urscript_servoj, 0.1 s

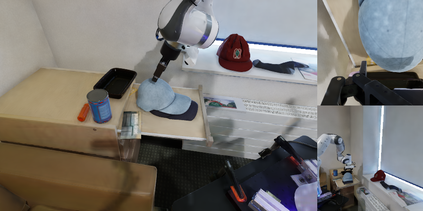R joints -9 34 20 -119 16 167 -59, 643 140 54, 24 27 -93, -75 66 0, 86. Camera 70 425 438, 67 -35 -66, -43 -90 6
servoj([-0.1566, 0.5861, 0.3516, -2.0775, 0.2815, 2.9229, -1.0270])
rq_move(0)

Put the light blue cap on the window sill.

servoj([-0.1469, 0.5909, 0.3461, -2.0757, 0.2790, 2.9271, -1.0203])
